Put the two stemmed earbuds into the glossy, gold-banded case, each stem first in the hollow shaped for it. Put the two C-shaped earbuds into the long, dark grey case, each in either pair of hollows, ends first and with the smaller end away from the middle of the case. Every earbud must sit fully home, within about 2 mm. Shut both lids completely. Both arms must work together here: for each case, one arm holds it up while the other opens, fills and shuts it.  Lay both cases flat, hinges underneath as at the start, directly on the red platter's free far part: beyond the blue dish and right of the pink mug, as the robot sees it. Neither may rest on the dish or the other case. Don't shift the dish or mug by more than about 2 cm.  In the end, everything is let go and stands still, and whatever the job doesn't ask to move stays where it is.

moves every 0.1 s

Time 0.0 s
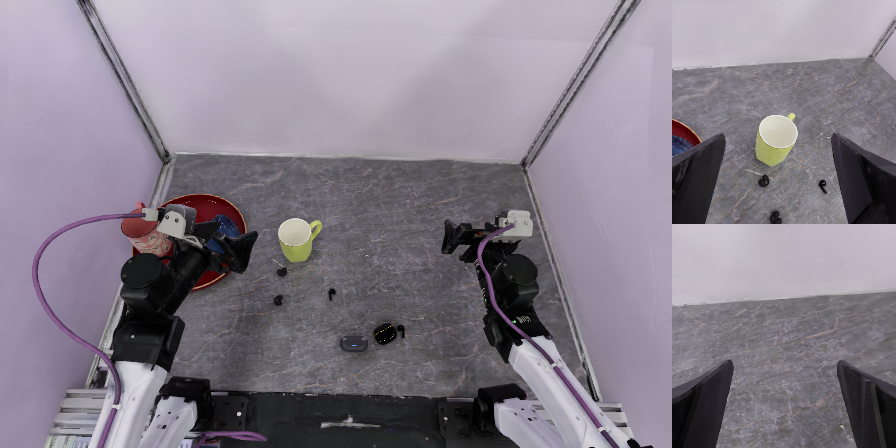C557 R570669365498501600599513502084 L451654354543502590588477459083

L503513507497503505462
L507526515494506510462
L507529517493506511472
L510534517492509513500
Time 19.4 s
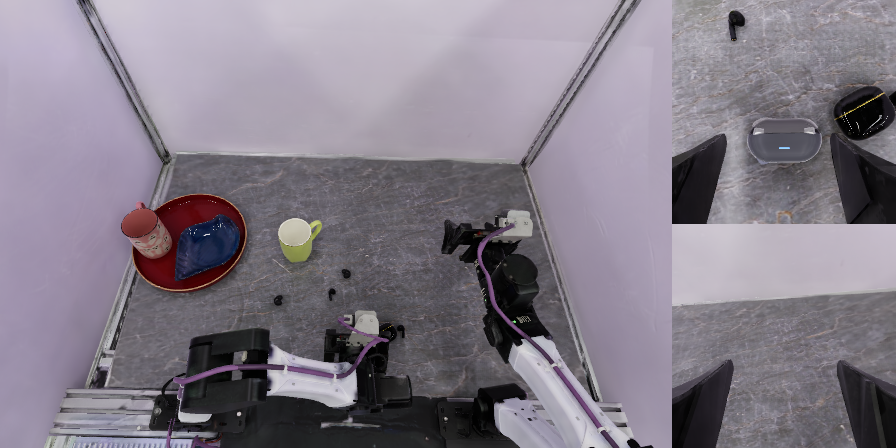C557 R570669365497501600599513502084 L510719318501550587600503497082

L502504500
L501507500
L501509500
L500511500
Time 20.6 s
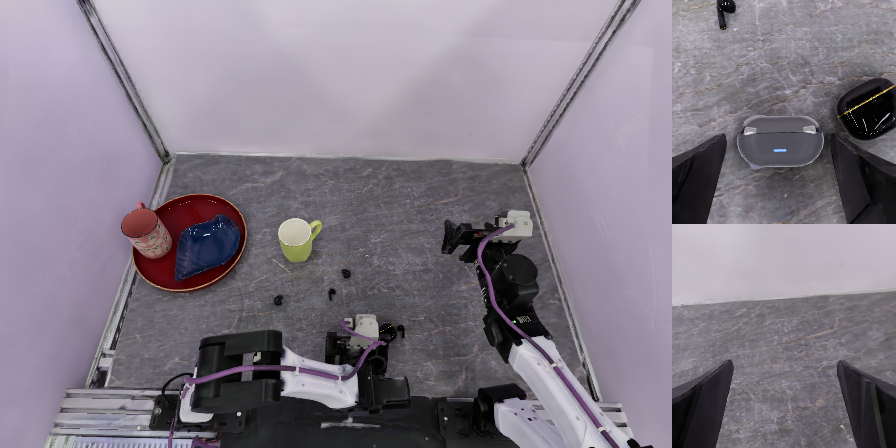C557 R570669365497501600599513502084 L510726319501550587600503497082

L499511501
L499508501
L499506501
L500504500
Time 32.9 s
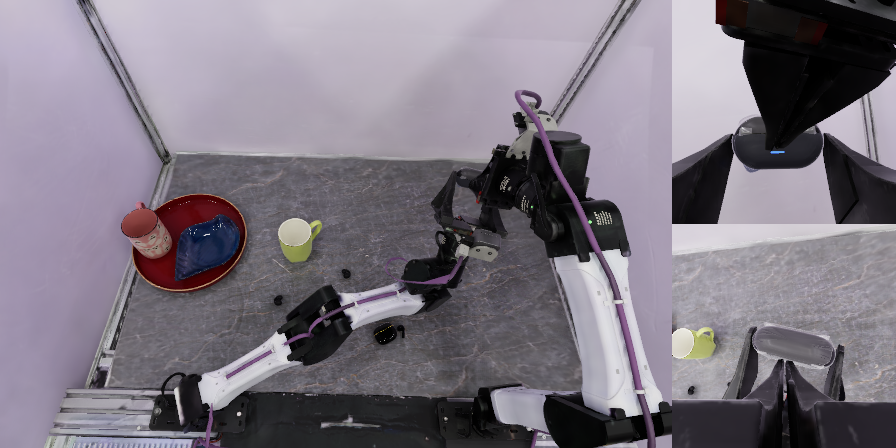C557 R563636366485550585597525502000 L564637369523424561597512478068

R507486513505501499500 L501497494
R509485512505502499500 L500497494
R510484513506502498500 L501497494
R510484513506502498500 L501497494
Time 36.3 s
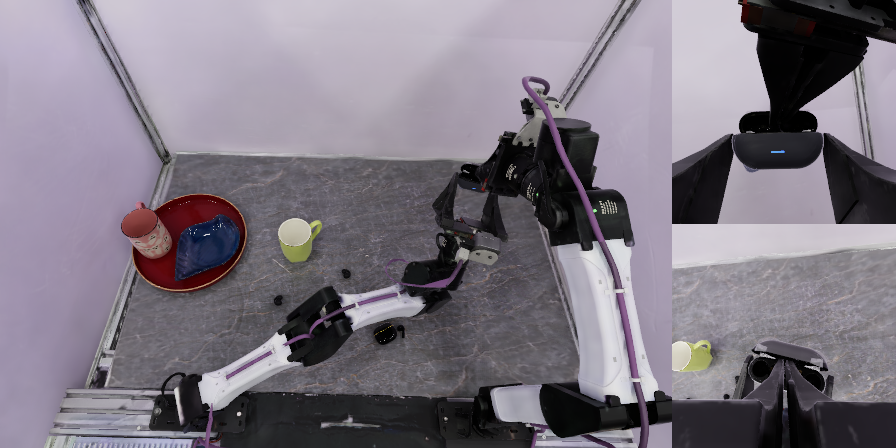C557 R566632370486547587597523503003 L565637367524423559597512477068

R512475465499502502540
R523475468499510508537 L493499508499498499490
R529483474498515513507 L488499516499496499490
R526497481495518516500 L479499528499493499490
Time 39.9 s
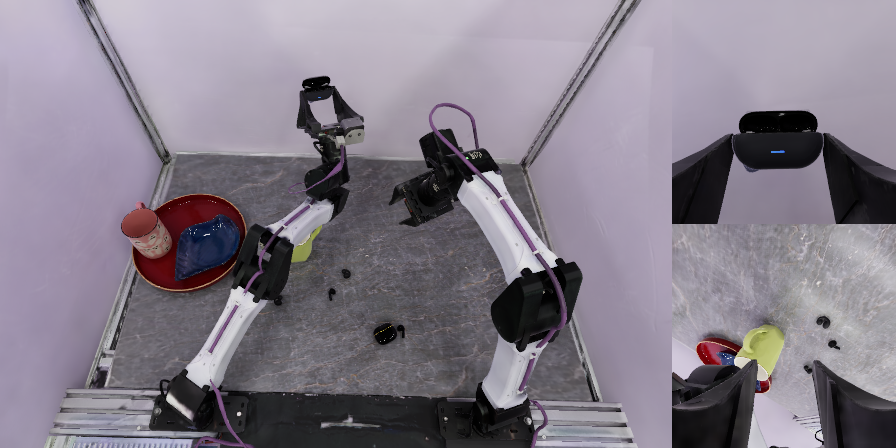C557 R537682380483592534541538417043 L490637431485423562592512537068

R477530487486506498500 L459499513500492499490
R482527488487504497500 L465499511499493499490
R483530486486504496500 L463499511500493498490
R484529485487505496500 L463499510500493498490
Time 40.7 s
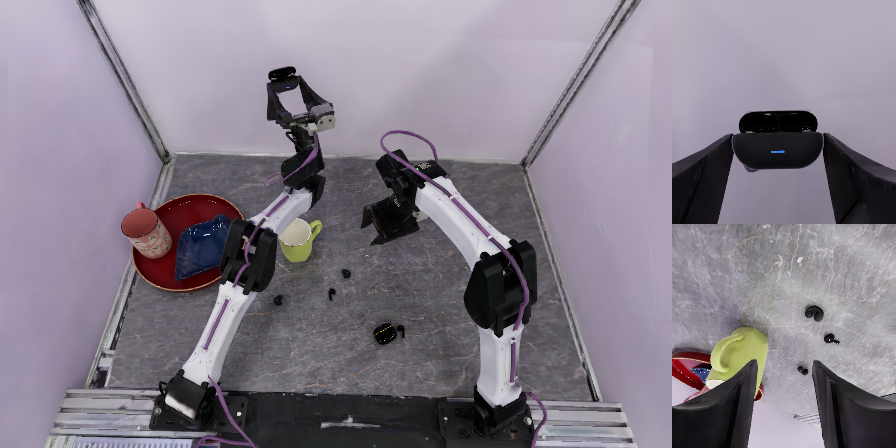C557 R521700375485598516538521410043 L471635437478422559587511548068

R483530478487505493500 L477504506498495499490
R488525481488505493500 L480504505498496499490
R490528480488505493500 L484504504498497499490
R493525482490505493500 L489504503498497499490
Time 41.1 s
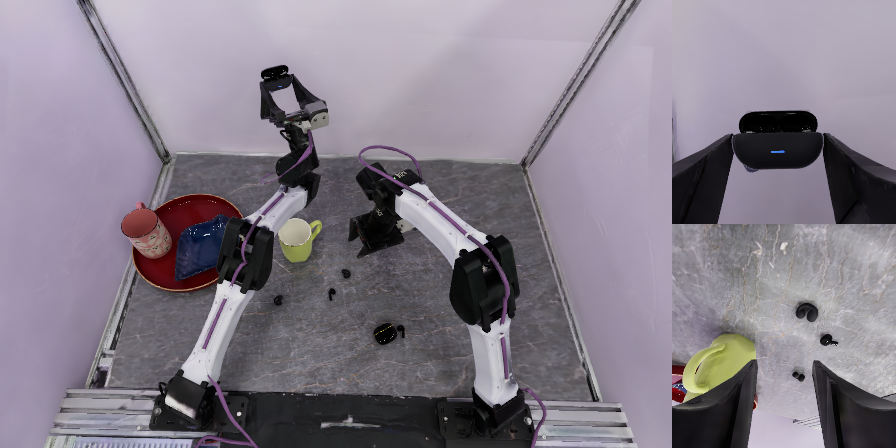C557 R515708371487599509538513408043 L468635438476422558586511550068

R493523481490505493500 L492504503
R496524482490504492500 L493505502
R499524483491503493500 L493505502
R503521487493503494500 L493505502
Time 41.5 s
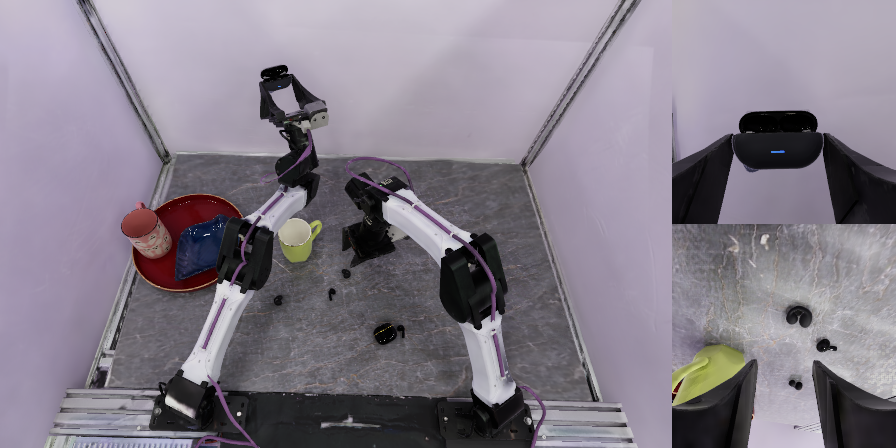C557 R510715368490599502536506407043 L467635438476422558586511550068

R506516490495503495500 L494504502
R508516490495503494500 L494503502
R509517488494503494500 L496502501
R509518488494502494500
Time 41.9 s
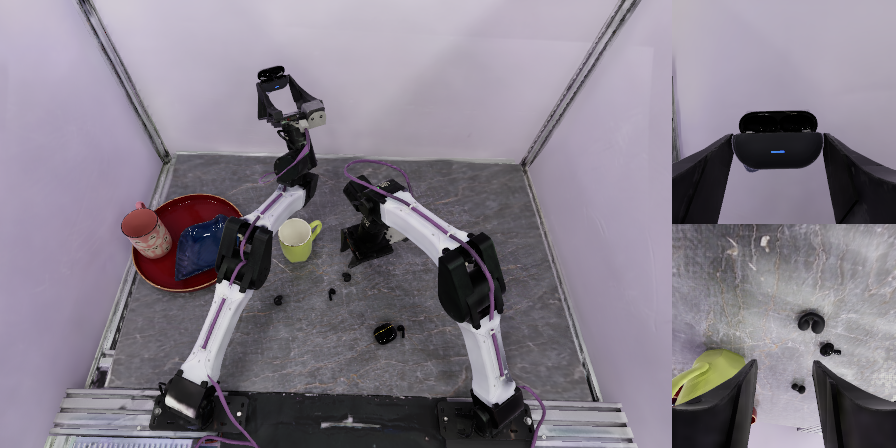C557 R510717368490599503535506406043 L466636439475423559585511551068

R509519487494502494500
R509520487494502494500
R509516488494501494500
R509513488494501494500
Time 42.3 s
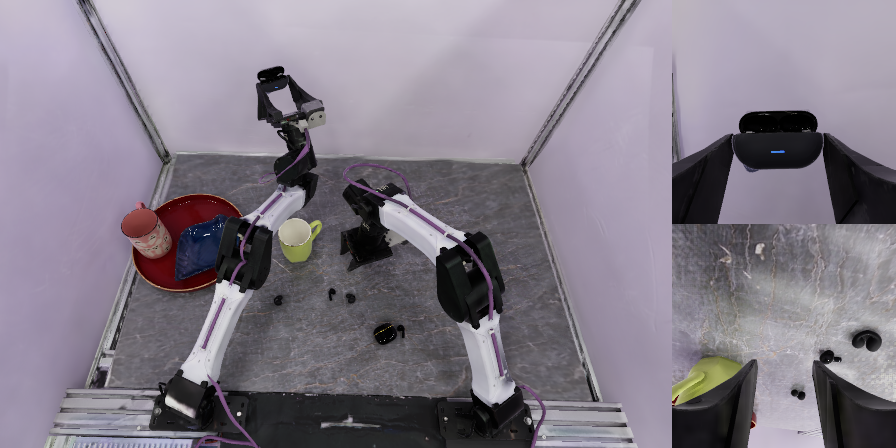C557 R510720368490599502534506406043 L466637439474423559585511551068

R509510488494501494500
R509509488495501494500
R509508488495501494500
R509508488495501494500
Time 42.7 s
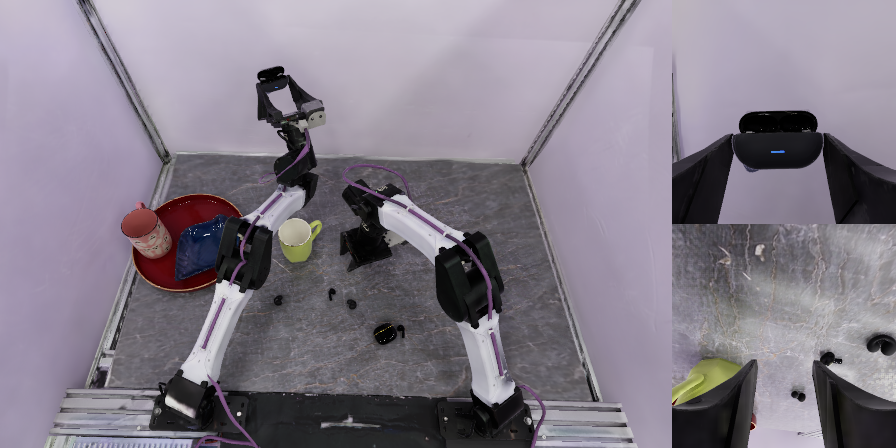C557 R509721368491600502534505406043 L466637439474423559585511551068

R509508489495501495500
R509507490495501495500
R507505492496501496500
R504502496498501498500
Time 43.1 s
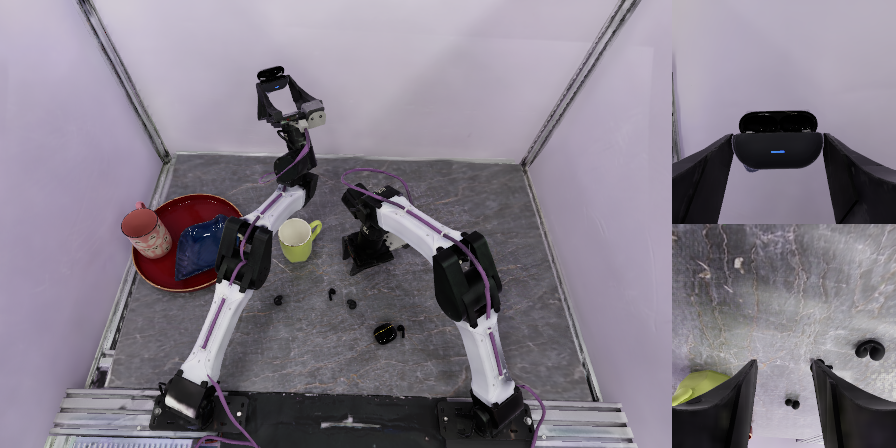C557 R511723365495600498533500406043 L466636439474423559585511551068

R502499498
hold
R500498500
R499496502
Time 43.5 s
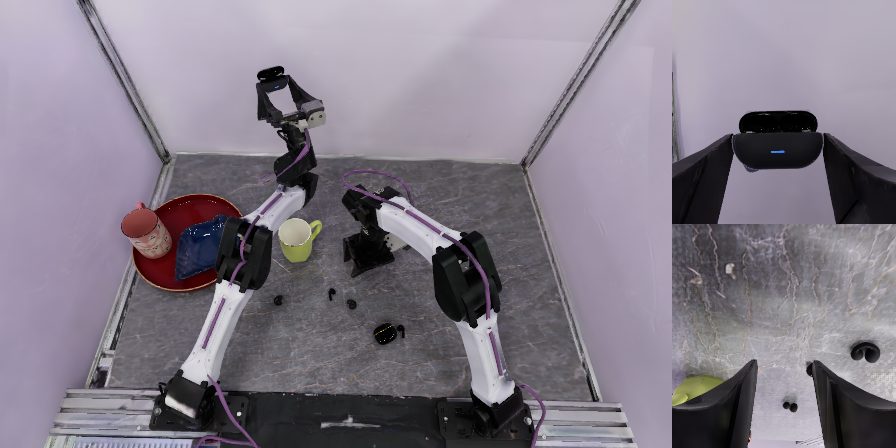C557 R512724365496600497533499406043 L466636439474423559585511551068

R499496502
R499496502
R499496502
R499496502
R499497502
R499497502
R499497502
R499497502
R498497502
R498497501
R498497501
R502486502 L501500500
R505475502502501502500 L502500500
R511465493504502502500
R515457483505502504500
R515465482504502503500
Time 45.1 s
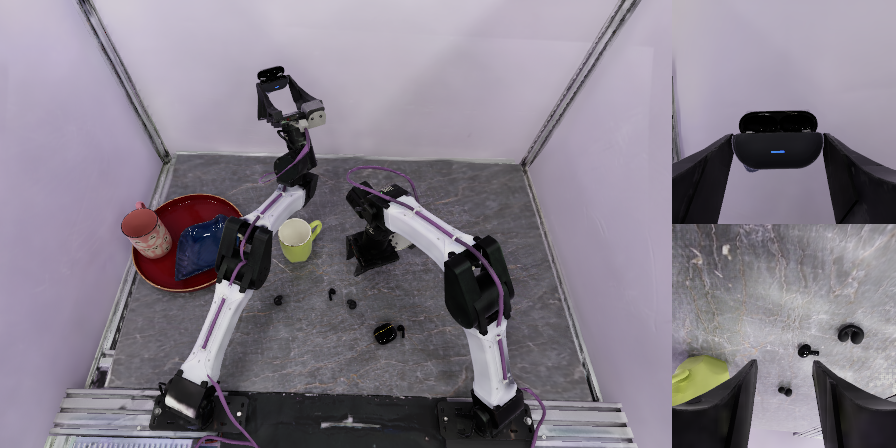C557 R514715361493600501533503406043 L466637439474424559585511551068

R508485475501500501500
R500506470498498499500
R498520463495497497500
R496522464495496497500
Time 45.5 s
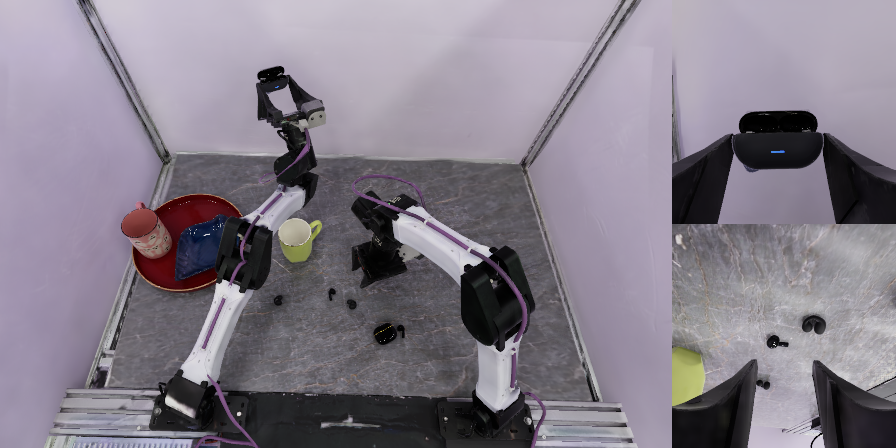C557 R516713353494600500534501406043 L466637439474424559585511551068

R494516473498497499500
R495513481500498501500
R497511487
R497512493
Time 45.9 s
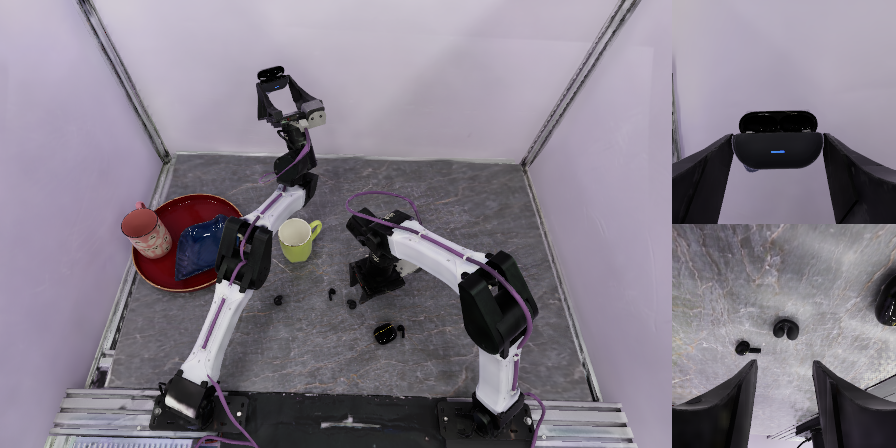C557 R515719345496600497538498407043 L466636439474424559585511551068

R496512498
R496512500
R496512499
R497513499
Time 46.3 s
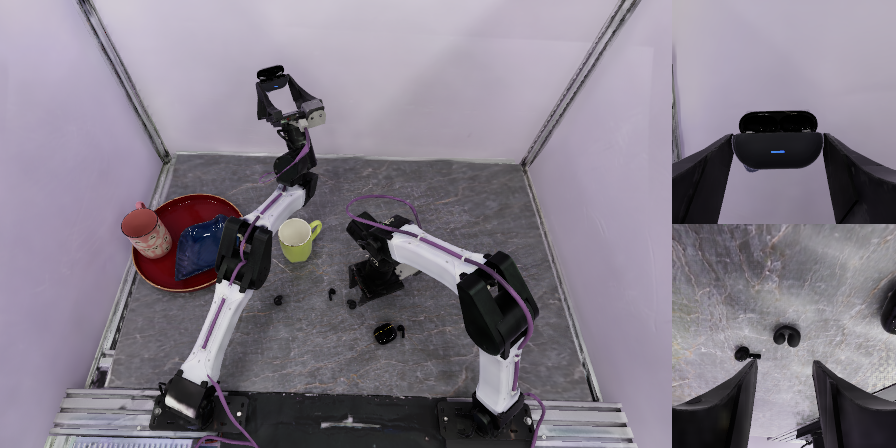C557 R515721345495600498537500407043 L465636439474423559585511551068

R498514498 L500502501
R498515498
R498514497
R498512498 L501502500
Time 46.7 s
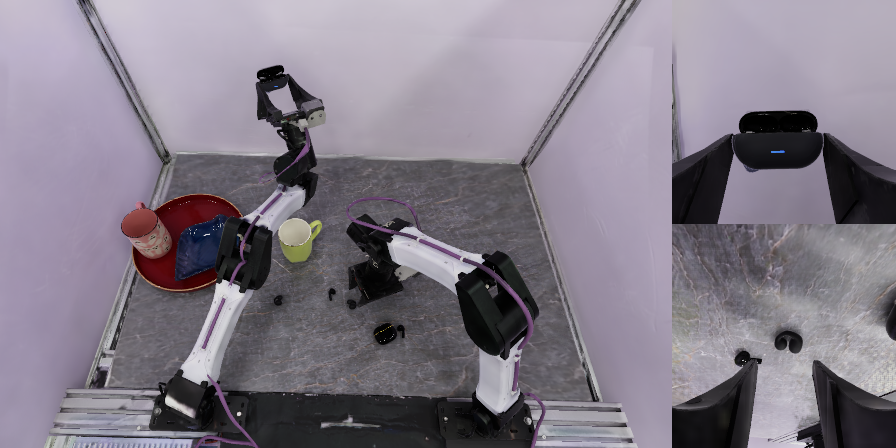C557 R515723345494600499537502407043 L465636439474423559585511551068

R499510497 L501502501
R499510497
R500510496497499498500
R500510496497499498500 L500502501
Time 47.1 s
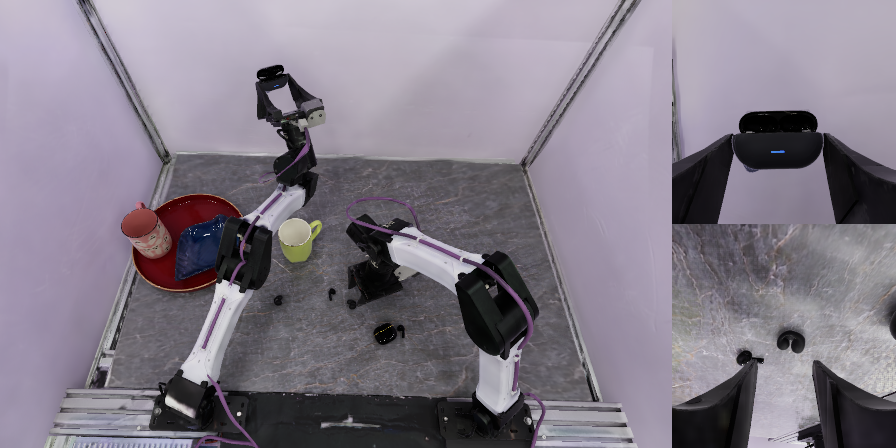C557 R514723345494600500537502407043 L465635439474423558585510551068

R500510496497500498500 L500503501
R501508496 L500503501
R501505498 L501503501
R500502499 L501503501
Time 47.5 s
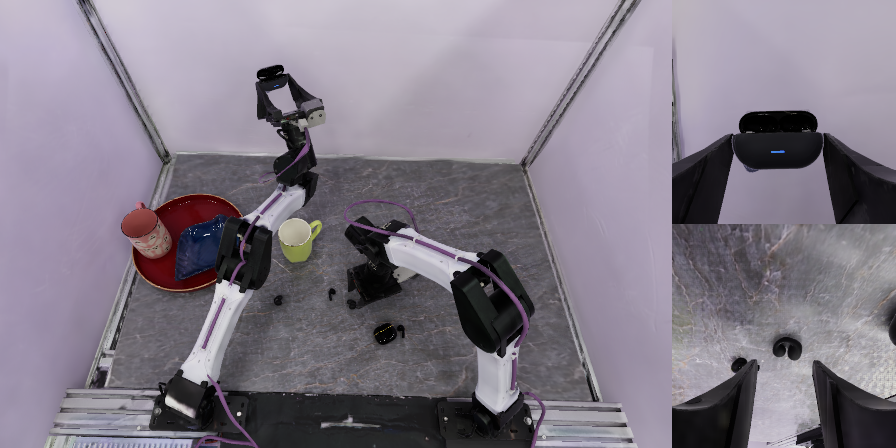C557 R514725345495600498538500407043 L465635439474423558585510551068

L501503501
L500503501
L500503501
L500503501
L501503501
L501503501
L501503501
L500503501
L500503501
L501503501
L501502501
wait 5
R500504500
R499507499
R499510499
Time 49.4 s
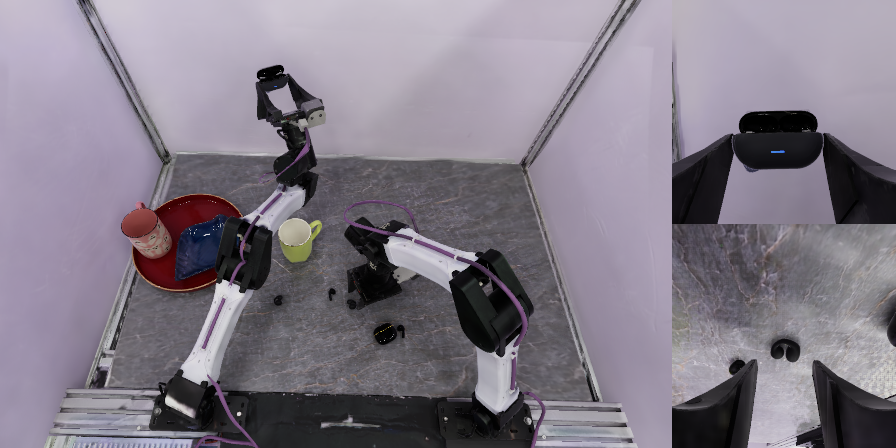C557 R514725344496600497537499407043 L465636439474423559585511551068

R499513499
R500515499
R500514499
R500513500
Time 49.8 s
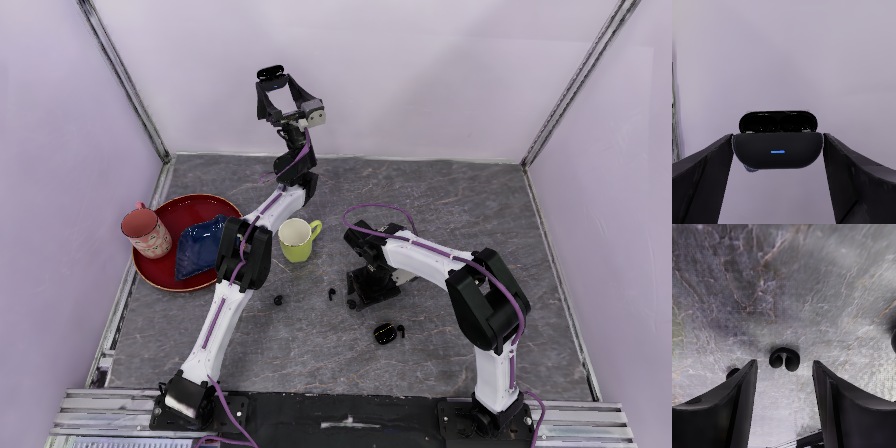C557 R514728344496600497538499407043 L465636439474423559585511551068

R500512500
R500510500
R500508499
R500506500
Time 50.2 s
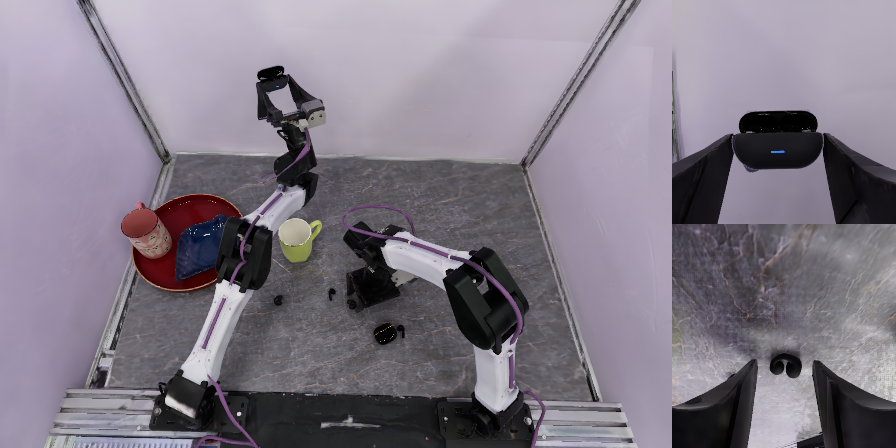C557 R514729344496600497537499407043 L466636439474423559585511551068

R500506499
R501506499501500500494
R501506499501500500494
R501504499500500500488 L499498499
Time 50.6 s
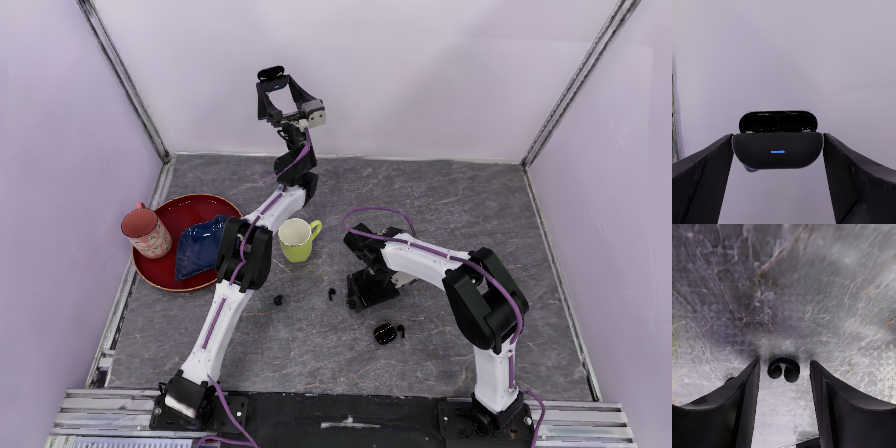C557 R514731343496600497538499407038 L466636439474424559585511551068

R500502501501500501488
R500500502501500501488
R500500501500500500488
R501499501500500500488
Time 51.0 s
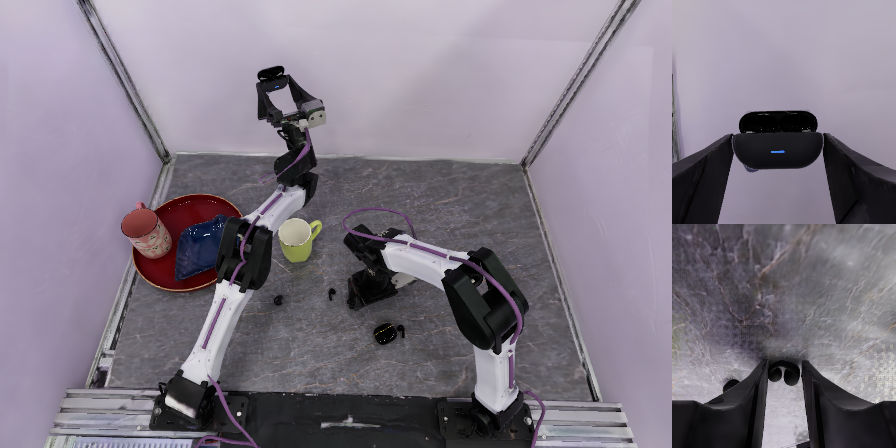C557 R514731344495600498538500407025 L466636439474424559585511551068

R501499501500500500488
R500499501500500500494
R500499500500499500494
R500499500500499500494
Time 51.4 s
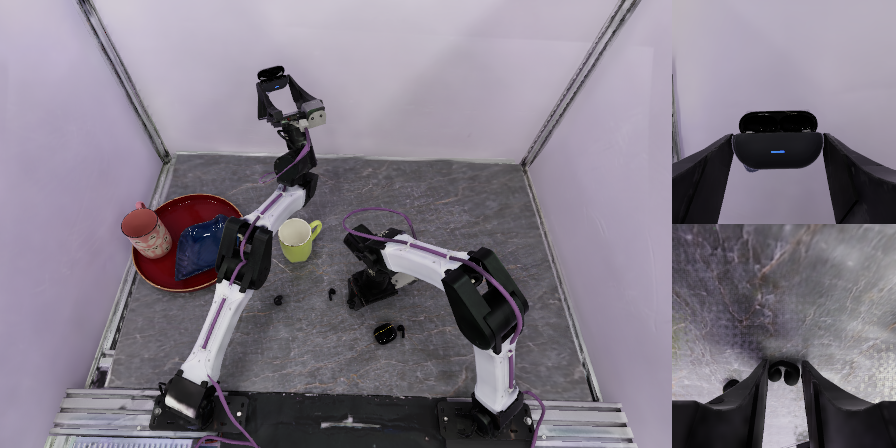C557 R514731344495600498538500407025 L466636439474424559585511551068

R500499500500500500504
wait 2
R500484500
R500469500
R500465501
R500453506504498502500
R501446509506497503500
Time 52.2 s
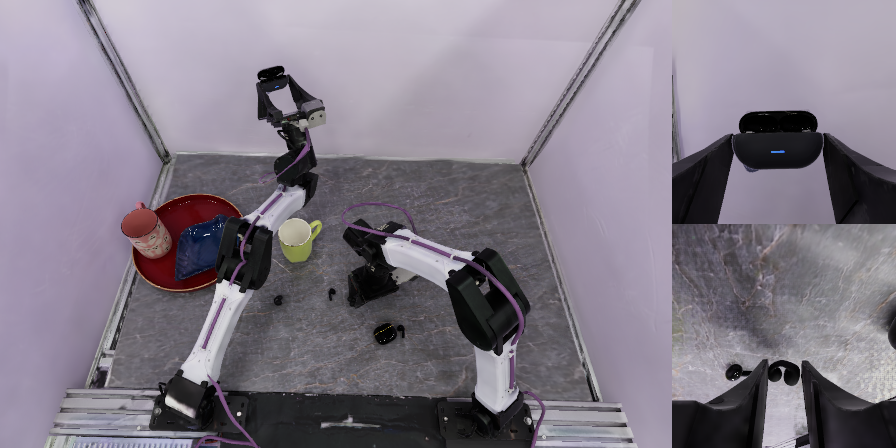C557 R514725344496600496538498407025 L466636439474424559585511551068

R502448509507496503500
R505447515510495504500
R511449519513493504500
R515448523515492504500 L500498499
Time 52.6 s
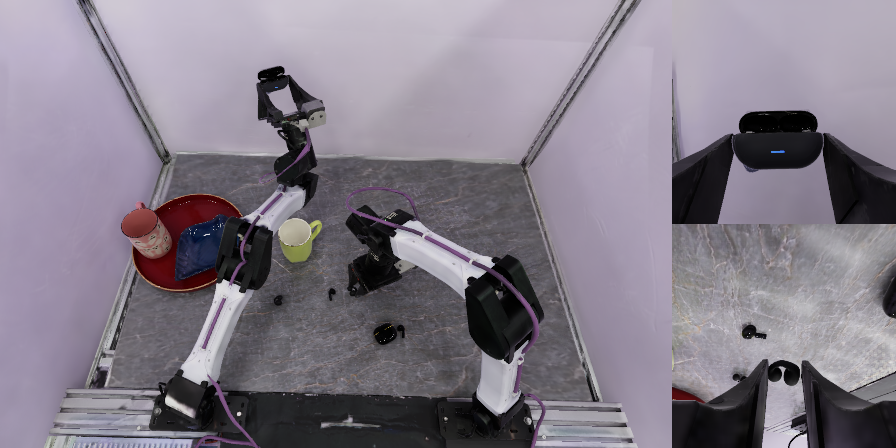C557 R514713346492600503542506410025 L466637439475424559585512551068

R517444527518492504500 L506498497501502500490
R517442528520491503500 L513498496501503500490
R518443526521491503500 L517498495501504500490
R520444525521491501500 L527495491502505499490
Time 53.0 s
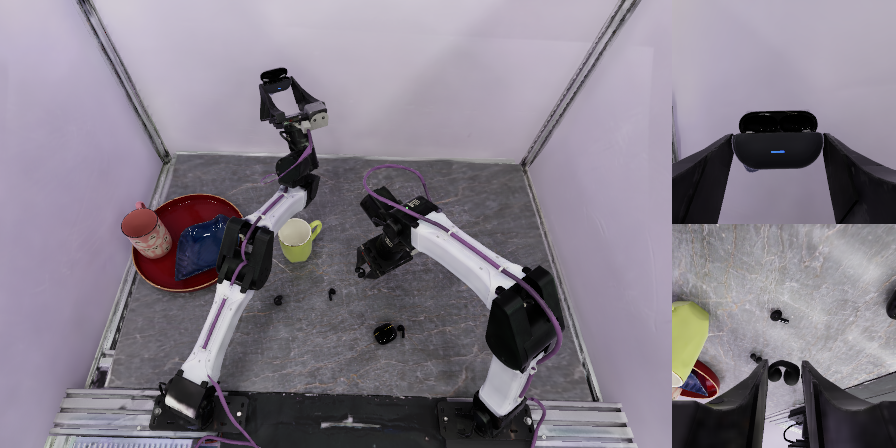C557 R518700353488598517548520415025 L468637439476424560586512550068

R523445524521491501500 L535495489502507499490
R523443524522491500500 L539495487501508499490
R518456519518494500500 L527495490501505499490
R519455517518494499500 L527496489501505499490
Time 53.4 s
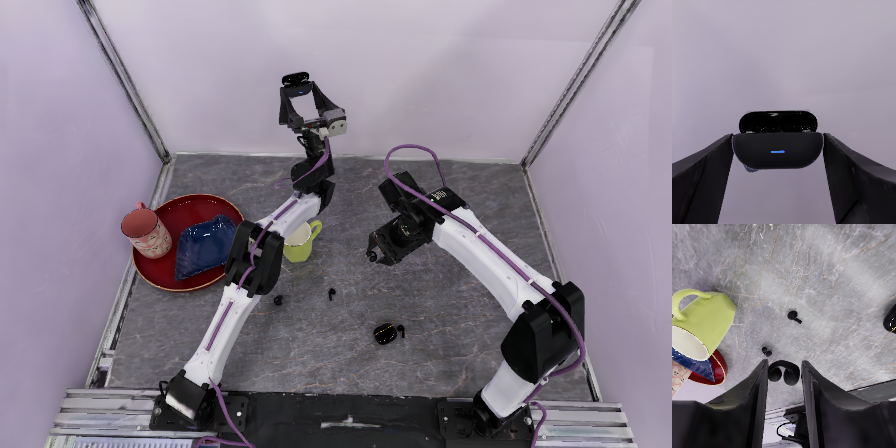C557 R523690357486595528554531422025 L479637436480424562589512544068

R520453516519494498500 L528496488501506499490
R524446518521494498500 L533496486501507499490
R520452516519496499500 L523496490501505499490
R522450514519496498500 L528494486502506499490
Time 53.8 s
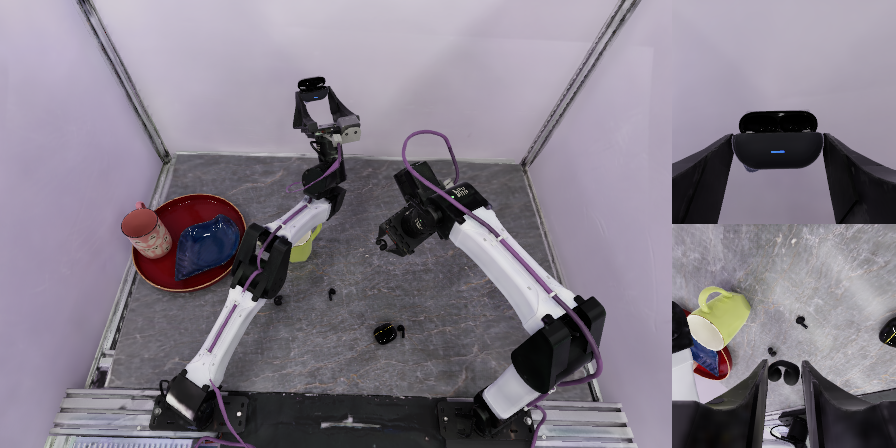C557 R528681360485591539558539429025 L488638432484424563591513539068

R524450512520496497500 L530493485502506499490
R527446513521495496500 L535493482502507499490
R523454512519497497500 L524494487501505498490
R524450510520497496500 L527494485501506498490
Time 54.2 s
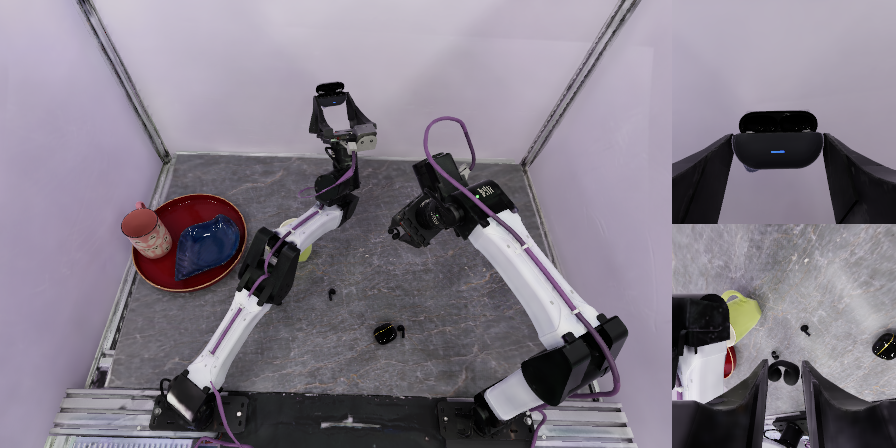C557 R534670361486585550563547438025 L499638427489424564594513531068

R526450509520496495500 L528494484501506498490
R529445510522496494500 L533494481501507498490
R525453509519498495500 L522494486501505498490
R526451506520498494500 L525494484501506498490
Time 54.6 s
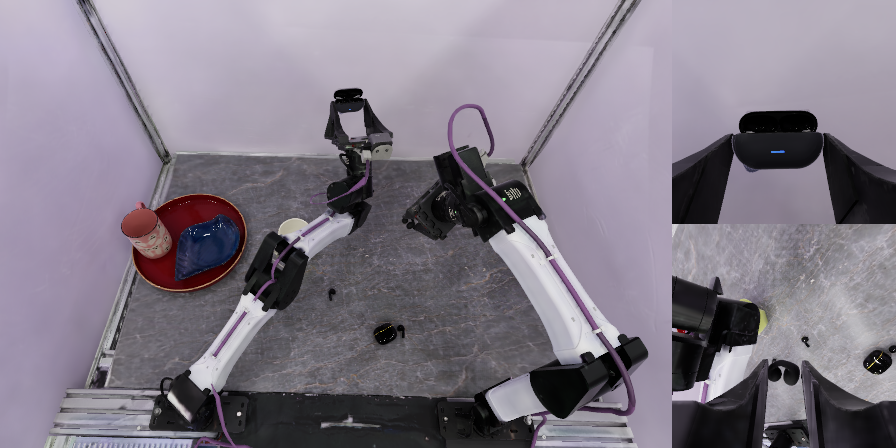C557 R539661362487580559567551446025 L507638423493424564596513526068

R527450504520497493500 L527494482501506498490
R531446504522498492500 L532494479501507498490
R534441503524498490500 L534494476501508498490
R534439500524498489500 L538494473501509498490
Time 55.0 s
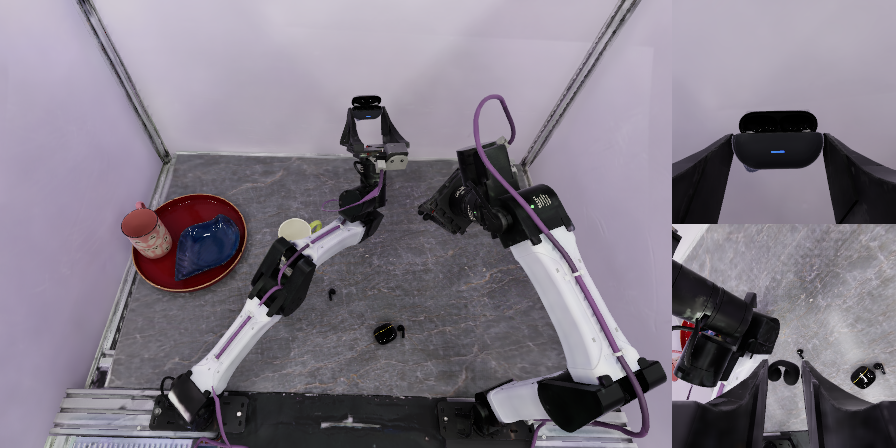C557 R546650361490571569573552456025 L519638416498424565598512518068

R533441501523498489500 L536494473501508498490
R533444501522498487500 L534495473501508498490
R533448500521499486500 L532495473501508498490
R531450499520499485500 L530495475501507498490
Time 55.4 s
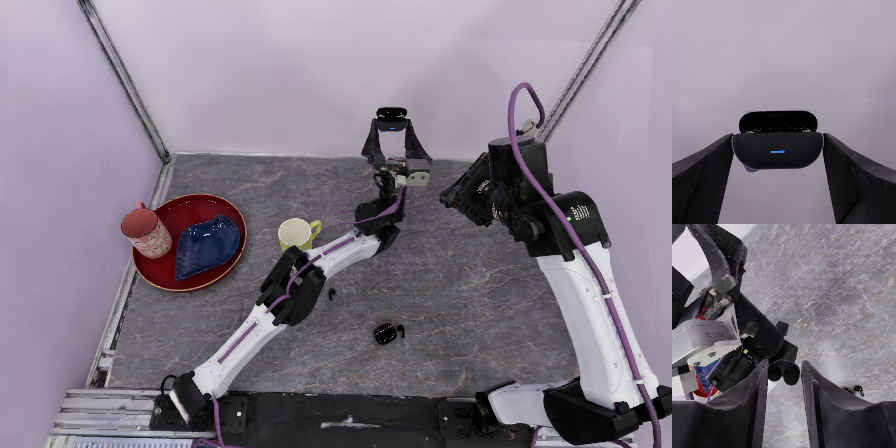C557 R554639360495561579580550467025 L531638407504424565599512509068

R531450499519499484500 L530495473501507498490
R530449499519499483500 L531495471501508498490
R529452500518499483500 L530495471501508498490
R527456502516499482500 L530495470501508498490
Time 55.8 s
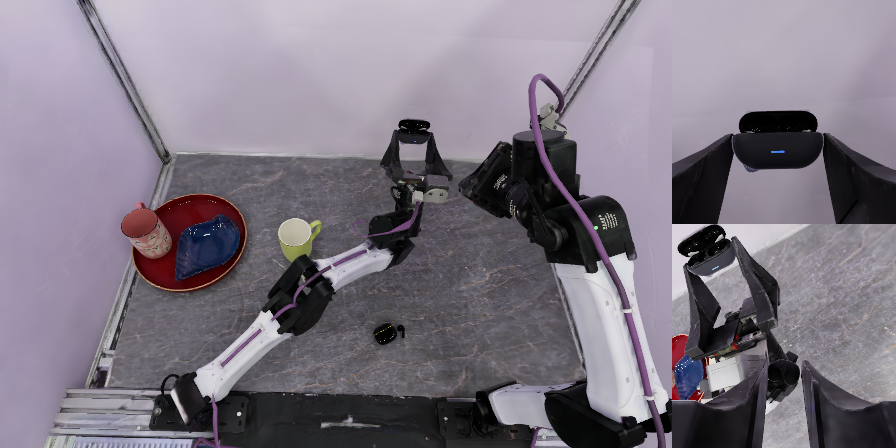C557 R560630360500553585588540475025 L541637397509424564599512501068

R525459504515499481500 L530495468501508498490
R523460506514499482500 L528495470501508498490
R519467512512499481500 L528495468501508498490
R516472517510499480500 L528496467501508498490
